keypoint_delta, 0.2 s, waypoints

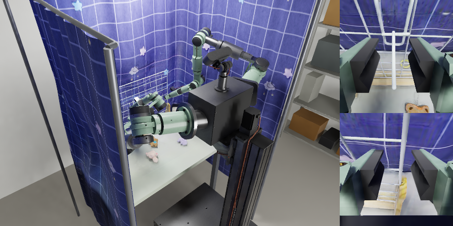R -16 993 1677, -53 60 60, 73 -3 68, 28. L -247 960 1461, -46 66 59, 77 -3 63, 29. Camera 1265, 0 56 83, 100 0 0

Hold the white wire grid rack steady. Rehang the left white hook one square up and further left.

R499502502496499496503500502 L499502501504500503497500497
